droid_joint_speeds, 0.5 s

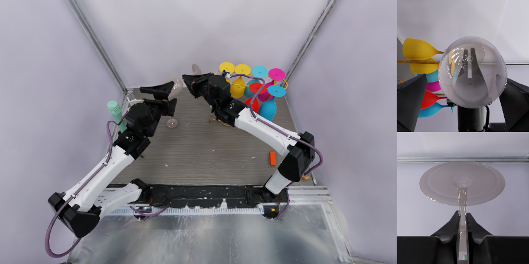R joints 44 97 89 5 16 90, 401 72 406, 88 48 -3, -2 -3 -100, 7. L joints -32 57 55 2 -21 -90, 330 129 395, 98 -20 -2, 2 -1 100, 87. Camera -112 13 855, 49 2 -87, 0 -100 -3

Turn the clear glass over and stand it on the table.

[0.00, 0.01, 0.00, -0.01, 0.00, 0.00, 1.00, 0.03, 0.08, 0.03, -0.01, -0.02, 0.00, 0.00]
